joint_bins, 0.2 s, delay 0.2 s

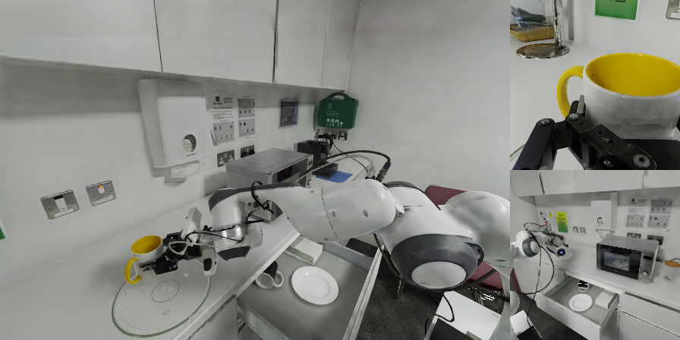R joints 47 56 -15 -62 136 149 49, 728 610 118, 52 84 -15, 85 -52 3, 81. Camera 144 662 548, 74 -59 -32, -62 -78 0

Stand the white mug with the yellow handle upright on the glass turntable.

128 128 127 128 128 127 128 121
